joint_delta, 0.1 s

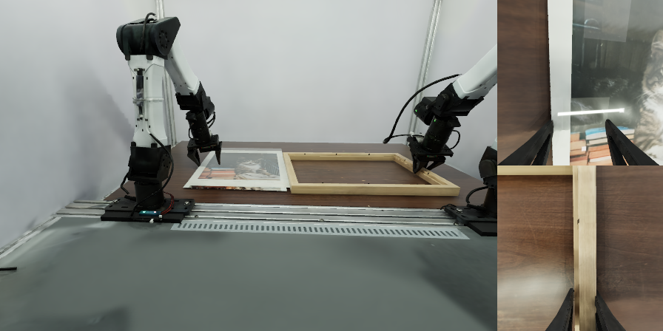R joints 7 81 35 -23 3 6, 281 -376 24, 38 -2 -93, 1 -100 2, 26. L joints -10 96 52 -29 6 -14, 326 325 20, 26 -15 -95, 3 -99 16, 70. Camera -560 130 303, 95 6 -31, 6 -100 0

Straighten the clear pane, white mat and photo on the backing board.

R501502502482494497486 L495508502500540503500
